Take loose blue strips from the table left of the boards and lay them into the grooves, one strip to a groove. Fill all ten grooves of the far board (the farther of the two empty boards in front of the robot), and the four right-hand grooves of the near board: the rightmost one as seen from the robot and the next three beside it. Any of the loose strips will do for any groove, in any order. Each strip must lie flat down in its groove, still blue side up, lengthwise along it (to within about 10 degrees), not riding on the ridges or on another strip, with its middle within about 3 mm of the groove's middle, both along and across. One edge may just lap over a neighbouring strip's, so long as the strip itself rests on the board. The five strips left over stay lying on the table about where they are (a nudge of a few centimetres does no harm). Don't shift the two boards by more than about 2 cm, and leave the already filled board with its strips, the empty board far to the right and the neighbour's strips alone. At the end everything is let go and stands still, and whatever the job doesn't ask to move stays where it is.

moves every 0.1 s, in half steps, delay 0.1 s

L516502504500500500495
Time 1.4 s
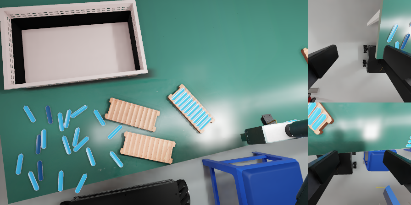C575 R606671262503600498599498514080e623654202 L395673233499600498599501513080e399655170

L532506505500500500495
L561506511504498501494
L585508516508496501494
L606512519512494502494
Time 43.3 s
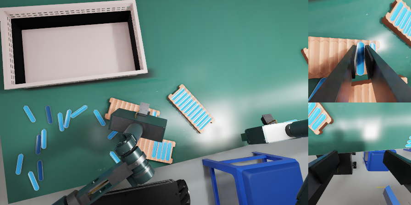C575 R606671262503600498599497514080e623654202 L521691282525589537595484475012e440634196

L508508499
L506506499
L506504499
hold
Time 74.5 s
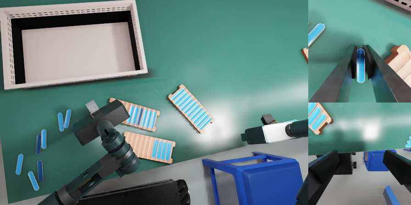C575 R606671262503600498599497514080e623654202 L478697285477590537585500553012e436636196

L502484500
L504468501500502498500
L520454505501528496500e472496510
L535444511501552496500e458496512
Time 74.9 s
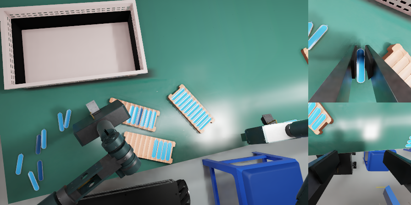C575 R606671262503600498599497514080e623654202 L481692284482591538589499545012e434635197

L548462517503560496500
L560484519501564494500
L564498517501564494500
L566502519503564494500
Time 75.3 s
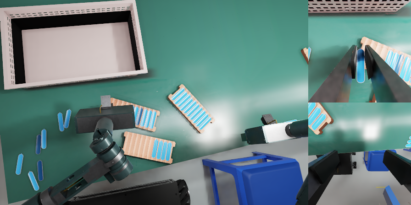C575 R606671262503600498599497514080e623654202 L494686288507590542600494497012e428634199

L553512514501544496500
L533520511500522498500e522496501
L520520503500510500500e523504493
L517516496
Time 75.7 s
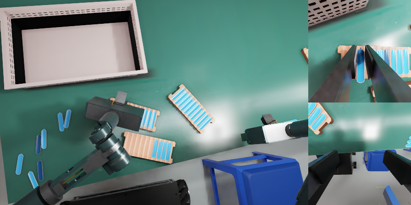C575 R606671262503600498599497514080e623654202 L503690290518590540596493473012e429632200

L513512496
L511510495
L510506497
L507504497
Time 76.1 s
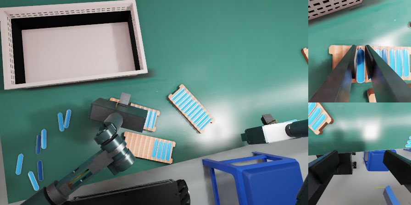C575 R606671262503600498599497514080e623654202 L504692290518590540596492474012e431633200

L502502498
hold
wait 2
L500500500500500500514
L502500500500500500512
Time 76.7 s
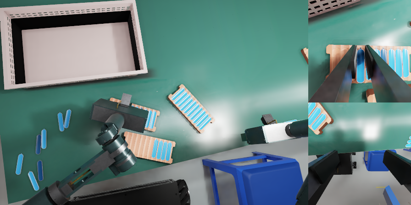C575 R606671262503600498599497514080e623654202 L505692289518590540596492474018e432633200

hold
hold
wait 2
L494486497
L487470492
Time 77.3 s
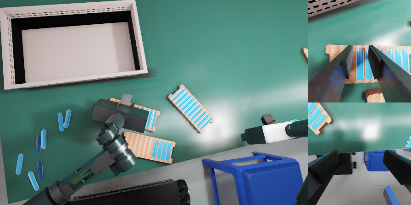C575 R606671262503600498599497514080e623654202 L505692289518590539596492474025e431633199

L462472472498494502500
L434480454496490501500
L414492439494488501500
L397498429493484503500
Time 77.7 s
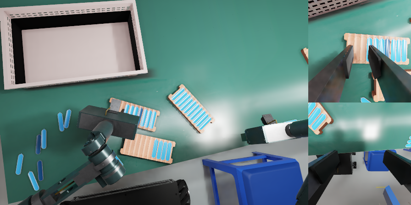C575 R606671262503600498599497514080e623654202 L495686282515591538598493479025e423638196

L391502426491480505500e444556440
L391504426491478505500e455554435
L394508422490478503500
L392506424490478503500
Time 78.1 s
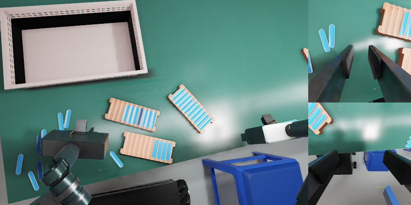C575 R606671262503600498599497514080e623654202 L471686265506594534600496495025e410648185

L392506424492480503500
L392508424491482505500e452532428
L406518434493484503500e461528430
L423528443496488501500
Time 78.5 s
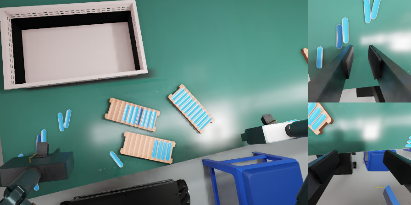C575 R606671262503600498599497514080e623654202 L447688250498596528599499510025e398655172

L449532462496494501500
L473534480
L487526490502498500500
L497518495504498503500
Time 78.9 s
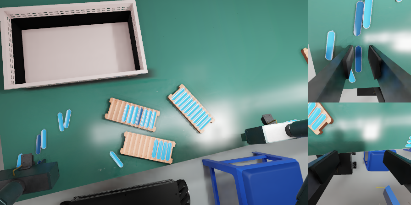C575 R606671262503600498599497514080e623654202 L437695243497596527599499515025e392657162

L500510498
L502504498
hold
hold
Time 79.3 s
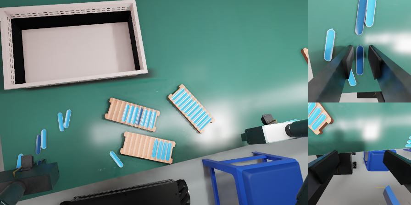C575 R606671262503600498599497514080e623654202 L437695243496596528599500515025e391658160

L498506498
L498512498
L498512498
L500510498
L500506500500500500495
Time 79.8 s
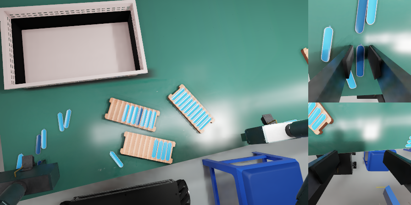C575 R606671262503600498599497514080e623654202 L437697243496596528599499516025e391658160

L500502500500500500495
L499504496500502500494
L500500498500502500494
L500500500500500500494
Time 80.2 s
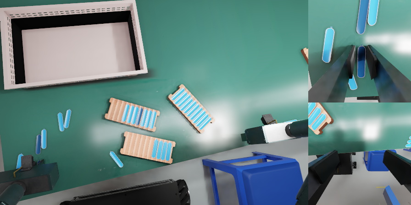C575 R606671262503600498599497514080e623654202 L437697243496596529599500515017e391658159

L500502500500500500494
L500502498498500500495
L500500498500500500495
L500500500500500500495
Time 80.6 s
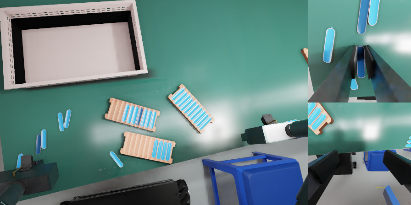C575 R606671262503600498599497514080e623654202 L436697243496596529599500515013e391658159

L500502500498500500495
L502484500500500500507
L504468503
L523456520500504498500
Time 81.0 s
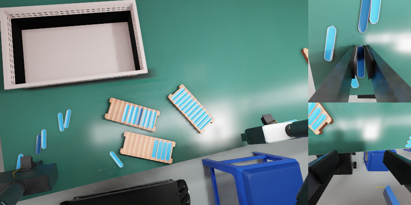C575 R606671262503600498599497514080e623654202 L436696242495596527599501515013e392658161

L543446536500508498500
L572460561502514498500
L594480578503518496500
L602488581501520496500
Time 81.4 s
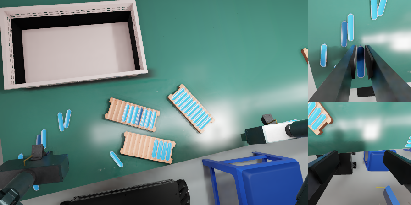C575 R606671262503600498599497514080e623654202 L449688252499596528600499507013e399654173

L601492583501522496500e573464571
L601494583501522496500e571458569
L602496581501522496500
L600494581501522496500
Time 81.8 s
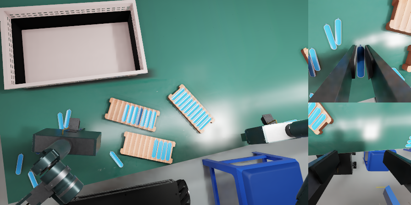C575 R606671262503600498599497514080e623654202 L474687272508596527599495488013e416644190

L600496581500520498500
L589498571500514498500
L576500561500512498500e555418554
L552510544500508500500e535434541
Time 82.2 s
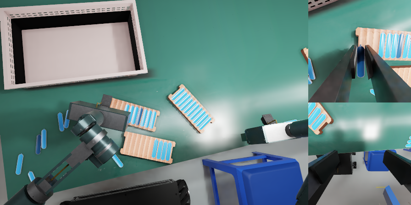C575 R606671262503600498599497514080e623654202 L492688285514596526597493476013e429632200

L528512530
L521514511
L516512498
L512510498
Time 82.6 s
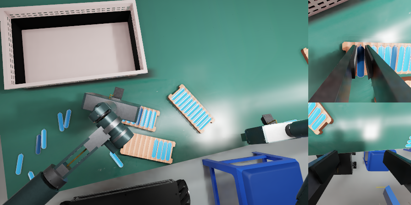C575 R606671262503600498599497514080e623654202 L499691290514596525596493474013e435624205

L512508498e499492506
L508506497e495492507
L504502501
hold
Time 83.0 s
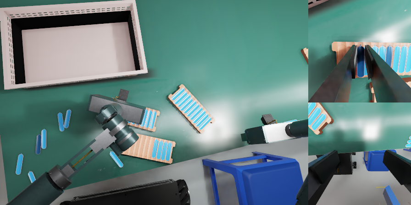C575 R606671262503600498599497514080e623654202 L501693289514596525596493474013e436622206

hold
hold
hold
L500498500500502500514
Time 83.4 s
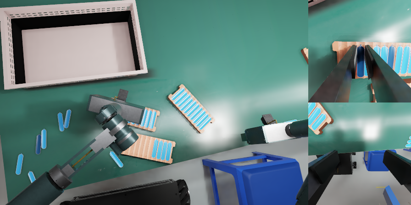C575 R606671262503600498599497514080e623654202 L501693289514596525596493474013e436622206

L500500500500502500512
hold
hold
hold
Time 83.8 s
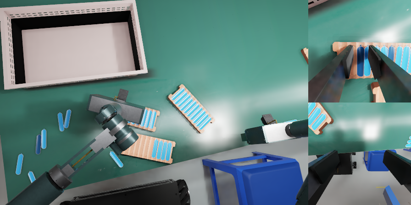C575 R606671262503600498599497514080e623654202 L501693289514596525596493474025e435623206

hold
L494486497
L489472494
L462472481500498500500
L436480465500496500500
L412492451500494502500
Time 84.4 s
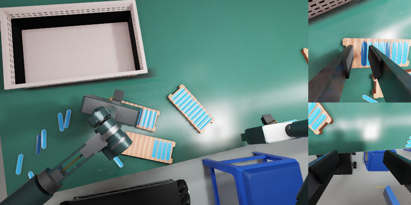C575 R606671262503600498599497514080e623654202 L496687286514596525596493474025e429626204

L397498443500492502500
L391502440500492502500
L388504438499492504500e422560438
L388504438499490504500e431556432
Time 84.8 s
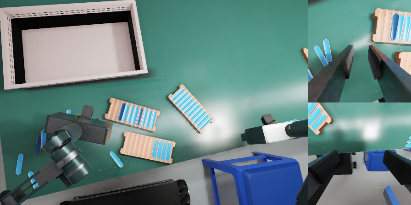C575 R606671262503600498599497514080e623654202 L474686274510596526598495480025e408637196

L392506436500490502500
L390504438500490502500
L388506436499490504500
L390508436499492504500
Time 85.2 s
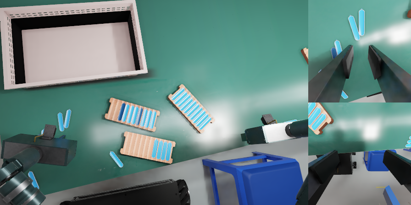C575 R606671262503600498599497514080e623654202 L450687260506596526599497487025e392646182

L390510438497492504500e432518422
L404518448500494502500e446516424
L426526455500496500500
L450530469
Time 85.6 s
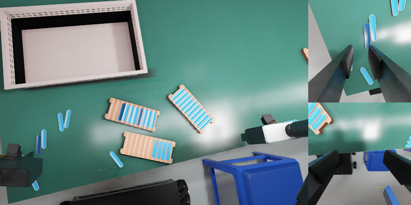C575 R606671262503600498599497514080e623654202 L426690247503596526600499493025e378649166

L472532484500498502500
L489526492
L499518496502500500500
L500510498
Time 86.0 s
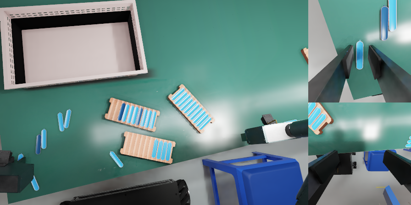C575 R606671262503600498599497514080e623654202 L423694246502596527600499494025e374650160

L498504498
hold
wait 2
L500506498
L500512500
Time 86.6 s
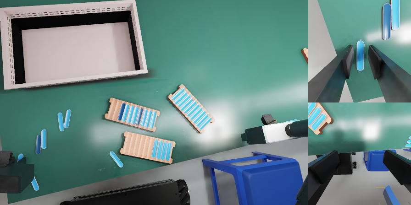C575 R606671262503600498599497514080e623654202 L423695246502596528600499494025e374650159

L500512500
L500510500
L500506500500500500495
L500502498500500500495
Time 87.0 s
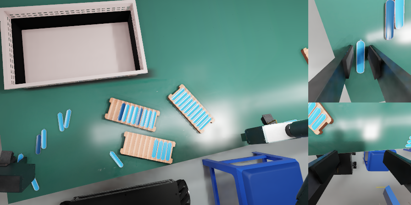C575 R606671262503600498599497514080e623654202 L422697246502596528600500494023e374650158

L500500498500500500494
L500500500500500500494
L500502500500500500494
L500502500500500500494
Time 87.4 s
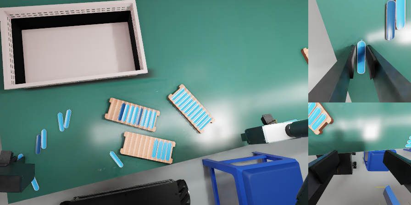C575 R606671262503600498599497514080e623654202 L422697246502596529600500494015e374651158

L500500500500500500495
L500500500500500500495
L500500500500500500495
L500500500500500500495
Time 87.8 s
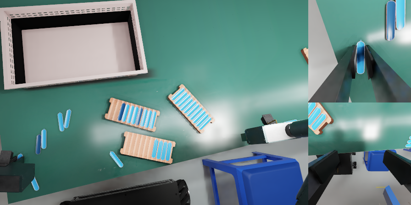C575 R606671262503600498599497514080e623654202 L422697246502596529600500494012e374651158

L500486500500500500507
L502472500
L520458513
L538448528500502498500
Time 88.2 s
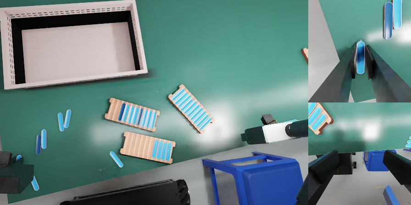C575 R606671262503600498599497514080e623654202 L423694246501596527600500494013e375650160

L568462546501506496500
L590478561502508498500
L602486565500508498500
L606490566501508496500
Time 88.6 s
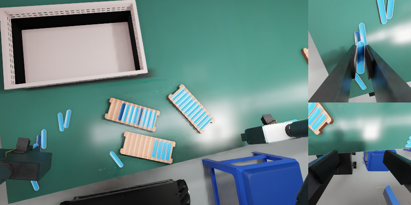C575 R606671262503600498599497514080e623654202 L439688256504596527599498490013e385648174

L604492567501510496500
L602496565501510496500
L604494565501510496500e591474555
L604496565498510498500e591466555
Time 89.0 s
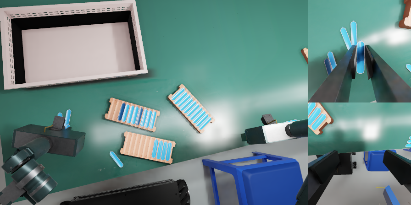C575 R606671262503600498599497514080e623654202 L461687270509596527598496482013e402644188

L606496564501510496500
L600496565501508496500
L589500555500506498500
L576502545500504500500
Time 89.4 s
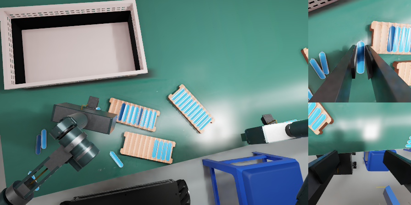C575 R606671262503600498599497514080e623654202 L483688284513596526597493476012e420635199

L552508532e542450532
L535512521500502500500e523462523
L519514511
L512512500
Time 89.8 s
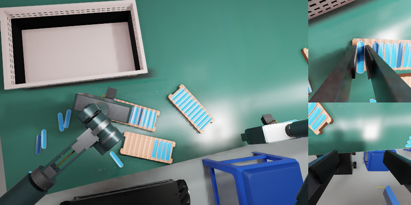C575 R606671262503600498599497514080e623654202 L493690290514596525596493475012e430626205

L513510496
L510508497
L508506499
L508504499
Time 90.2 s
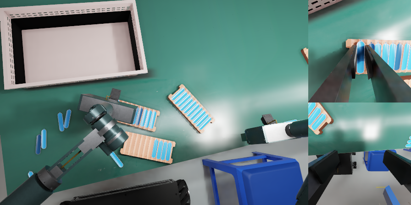C575 R606671262503600498599497514080e623654202 L496692289514596525596493474012e432625205

L504502499
Le491496505
Le491496505
hold
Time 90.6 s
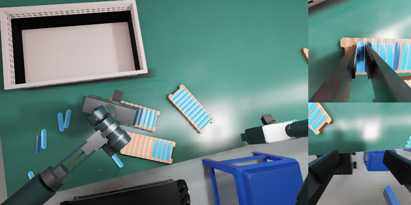C575 R606671262503600498599497514080e623654202 L498693288514596525596493474012e432625205

hold
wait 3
L496500501
L494500501
L496500499
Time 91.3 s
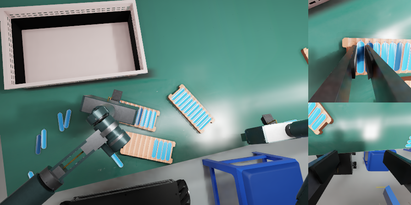C575 R606671262503600498599497514080e623654202 L497693289514596525596493474012e432625205

hold
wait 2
L502500498
L507500495
L505500497
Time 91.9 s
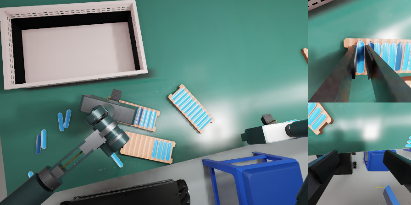C575 R606671262503600498599497514080e623654202 L497693289514596525596493474012e431625205

hold
hold
hold
L500500500500502500514
L502500500500502500512
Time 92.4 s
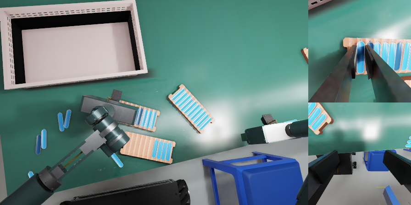C575 R606671262503600498599497514080e623654202 L497693289514596525596493474017e431625205

hold
hold
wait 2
L496488497
L493474493500498500500
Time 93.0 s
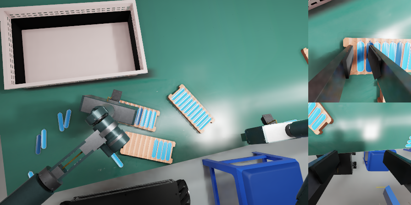C575 R606671262503600498599497514080e623654202 L497692288514596525596493473025e430626205

L473474474500492500500
L449480458500488500500
L430490440500482502500
L415496427500476502500
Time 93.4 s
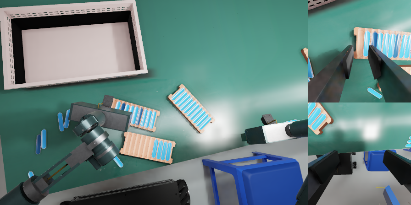C575 R606671262503600498599497514080e623654202 L489687281512596526598493481025e422631201

L410502423498472502500
L408504420497470504500e453566431
L411504419499468504500e465568422
L413506415498466500500
